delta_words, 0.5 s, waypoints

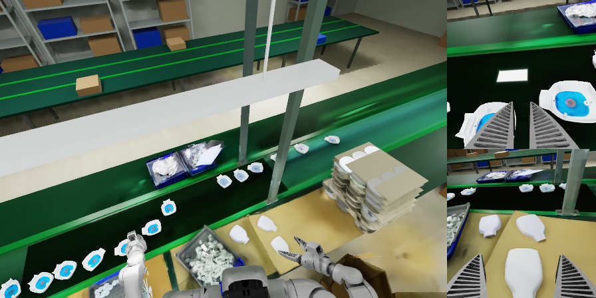R 322 1178 416, -54 57 62, 80 11 59, 119. L -542 1239 485, -42 67 62, 88 13 45, 24. Camera 1300, -1 72 70, 100 2 0

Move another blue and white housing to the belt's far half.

R right 0 open 1 L left 6 near 4 tipaway 1 ccw 10 open 2
